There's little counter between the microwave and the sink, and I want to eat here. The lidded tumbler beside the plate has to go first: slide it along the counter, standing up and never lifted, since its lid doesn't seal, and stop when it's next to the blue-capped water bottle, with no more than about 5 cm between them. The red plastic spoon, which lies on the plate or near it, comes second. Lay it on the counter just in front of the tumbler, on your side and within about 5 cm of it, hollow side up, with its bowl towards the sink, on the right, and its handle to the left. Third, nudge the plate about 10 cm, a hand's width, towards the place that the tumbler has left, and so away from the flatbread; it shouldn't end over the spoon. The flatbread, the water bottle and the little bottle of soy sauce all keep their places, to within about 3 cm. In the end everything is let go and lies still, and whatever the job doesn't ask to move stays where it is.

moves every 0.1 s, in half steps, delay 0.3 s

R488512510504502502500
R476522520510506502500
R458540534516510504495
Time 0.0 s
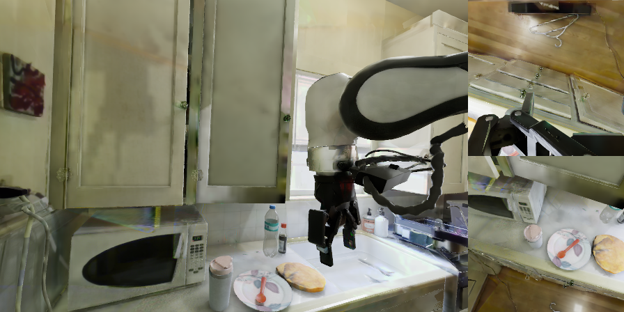C500 R555552340512599499418509443090e640487266

R448554544522514506495
R450558546522514506500
R452560552524514506500
R450560554526516506500
R448560558526516506500
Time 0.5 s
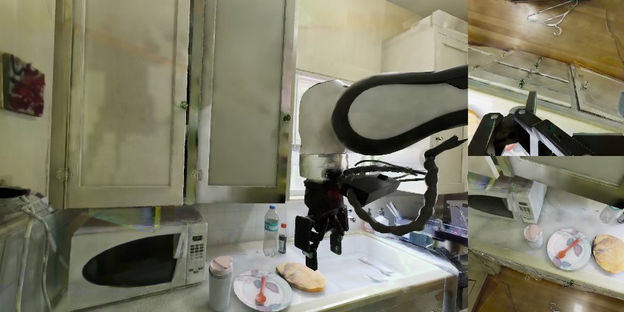C500 R549557344509600505416510447085e637486267

R460548546522514504500
R460548546520514506492
R454550550522514508492
R448556556524514508495
R460548546520512506500
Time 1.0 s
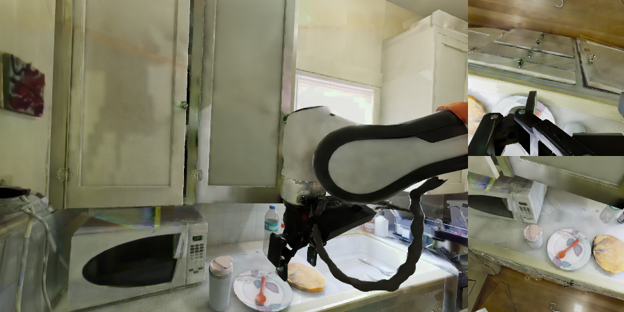C500 R538568352505598518412512455084e631484270

R458550546520512506500
R452550550522514508500
R446556554524514510500
R456548542518512508500
R456550544518512510493
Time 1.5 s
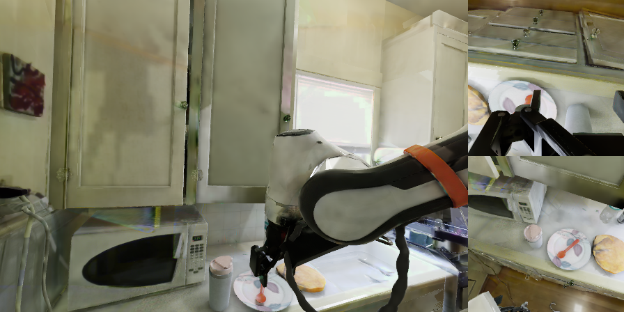C500 R529576360501596530408513463077e622482274

R450550548520512512493
R444554554522512514495
R452546542516510512500
R450548544514510512500
R442544550514510512500
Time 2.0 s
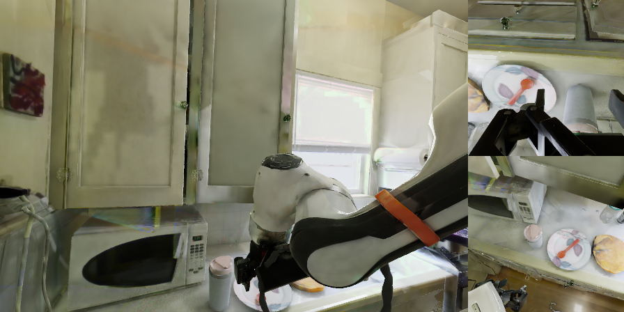C500 R520585369498590543405511472070e612480281

R434548558516512514500
R442540546510508514500
R440544550506508516494
R438544556506508516494
R436550564508510516500
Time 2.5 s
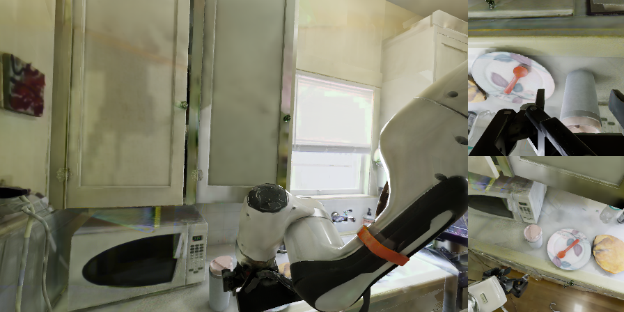C500 R513595377497584554403510479070e603480294

R444544554504508514500
R448544554502508512500
R456540552502508508500
R462534548504506506500
R466530542504504504500
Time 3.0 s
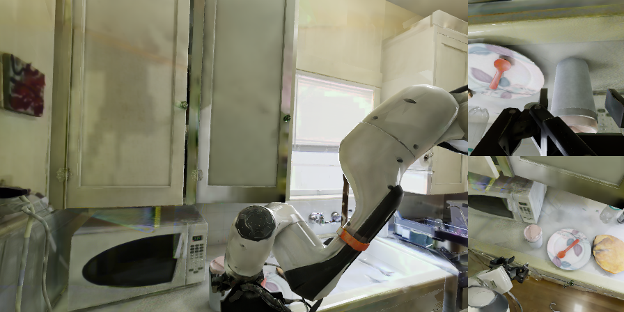C500 R505603387492580560402504482063e601483320

R472524538504504504500
R480514528504504502500
R484510526
R488506524
R490506524
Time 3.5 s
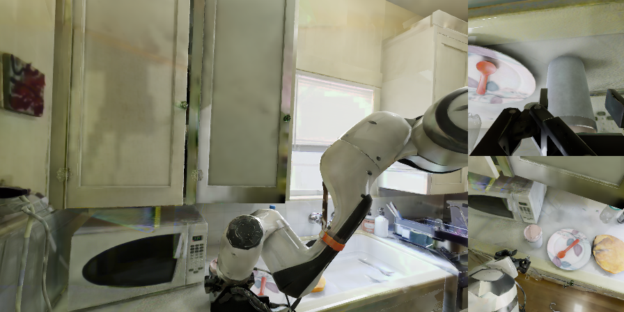C500 R500609394490579560401500484063e600490335

R492506526
R492506526
R492508526
R492504520
R494502516
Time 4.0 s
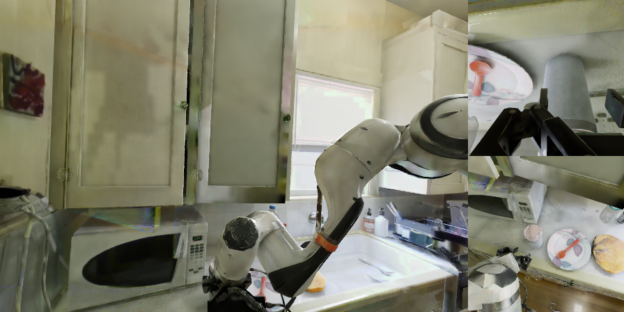C500 R498611397490579560401500484063e599492339

R496498512
R498496510506502500500
R498496510506502500500
R498496510506502500500
R498496508
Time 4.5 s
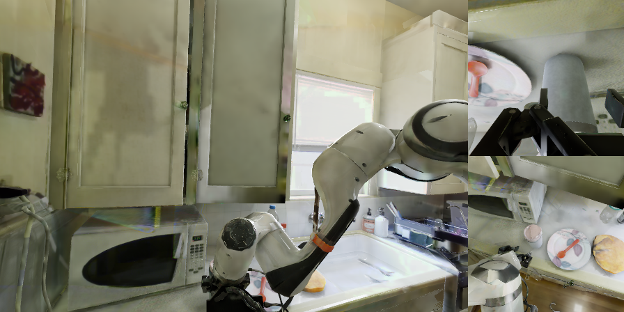C500 R497613399490579560401500485063e598494341

R500498504
hold
hold
hold
hold
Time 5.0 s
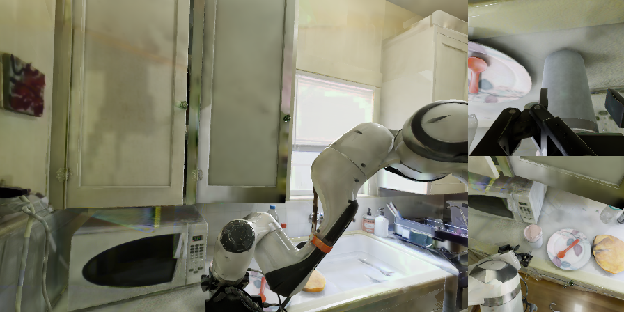C500 R497612400491578562401500485063e598494341

R500512506
R498526510
R494550518
R490572526
R486584534
R484588540
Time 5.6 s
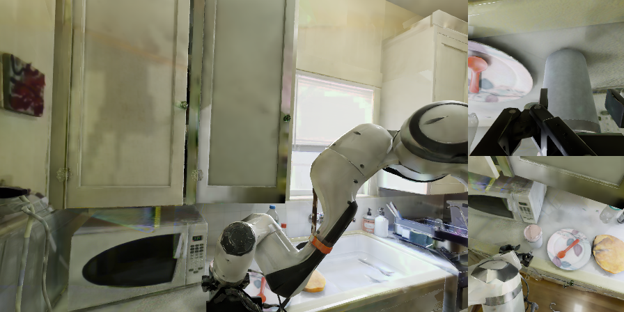C500 R497613401491577563401500485063e597495342

R482572546
R480554550
R480532550
R482516550
R482508556
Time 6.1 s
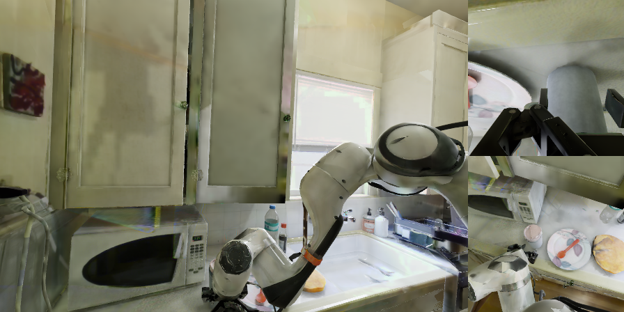C500 R497627408491577563401501485063e593503351

R484506566
R486506574500496498500
R486506578
R484508580498494498500
R484510580498492500500
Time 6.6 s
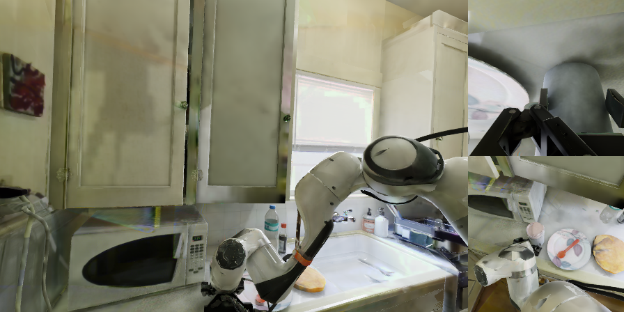C500 R495629419492577564401500488063e592509356

R486510580498494500500
R490510580498494500500
R494510578498496500500
R498510578
R506510578498498502500
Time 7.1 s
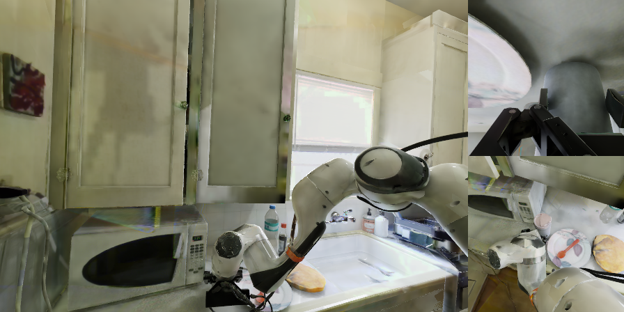C500 R495629434494575566401501489064e592514360

R510510576498502502500
R516510574498510502500
R520510572498516500500
R526510570498524500500
R532510568498532498500
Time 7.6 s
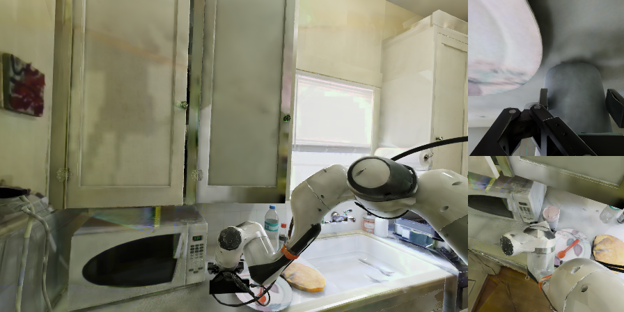C500 R498629449496574567400500493064e591520364

R538510566498532498500
R542510562498530500500
R546512562498524500500
R552514562498520502500
R556514560496518502500
